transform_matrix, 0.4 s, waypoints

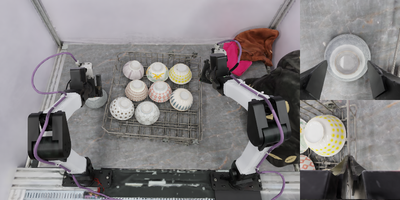R 466 -195 107, 76 11 -64, -7 -96 -26, 5. L 392 331 77, 70 4 -71, 6 -100 0, 73. Camera -143 26 978, 48 2 -88, 2 -100 -2
right matrix: 0.642 -0.075 0.763 0.466 -0.247 -0.962 0.114 -0.195 0.726 -0.262 -0.636 0.107; gripper: 0.005
left matrix: 0.713 0.058 0.699 0.392 0.044 -0.998 0.038 0.331 0.700 0.004 -0.714 0.077; gripper: 0.073

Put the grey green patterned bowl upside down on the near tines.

right matrix: 0.642 -0.075 0.763 0.466 -0.248 -0.962 0.114 -0.195 0.725 -0.263 -0.636 0.107; gripper: 0.000
left matrix: 0.716 0.059 0.696 0.393 0.045 -0.998 0.039 0.333 0.697 0.003 -0.717 0.078; gripper: 0.074
